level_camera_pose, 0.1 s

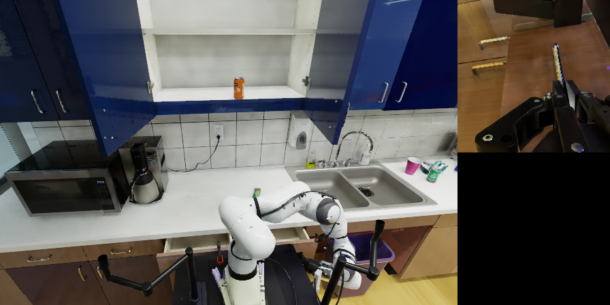R 311 1054 745, -91 8 42, -1 -99 15, 9. Camera 1120, 0 47 88, 100 0 0
R578763436409508542499401515009

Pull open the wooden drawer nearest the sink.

R579763435409508540498401517026
